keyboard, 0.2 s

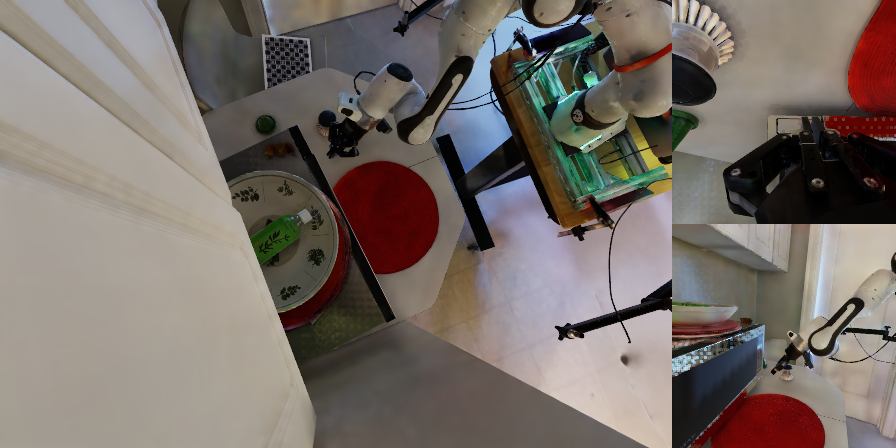R -15 1162 403, -52 78 -35, 54 -2 -84, 8. Camera 1249, 0 99 15, 100 0 0

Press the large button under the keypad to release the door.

> a8 f21 s4 x6
